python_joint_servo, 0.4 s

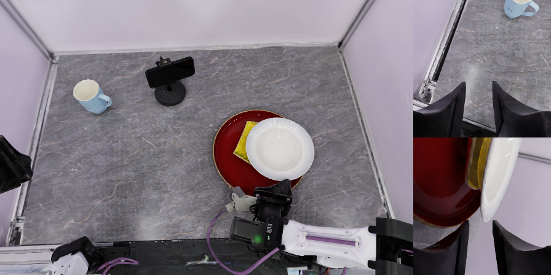R joints 73 73 20 -33 66 -7, 180 -244 69, 88 -23 -42, 42 -7 91, 30. L joints 21 47 73 -61 0 0, 202 381 305, 76 29 -59, 35 -94 0, 33. Camera 11 -26 848, 39 0 -92, -3 -100 -1
right.servo_j([1.273, 1.267, 0.341, -0.580, 1.151, -0.116])
right.gripper.move(0.030)
left.servo_j([0.364, 0.824, 1.273, -1.066, -0.005, 0.003])
left.gripper.move(0.033)

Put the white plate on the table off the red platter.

right.servo_j([1.149, 1.231, 0.261, -0.199, 1.122, -0.470])
right.gripper.move(0.031)
left.gripper.move(0.032)
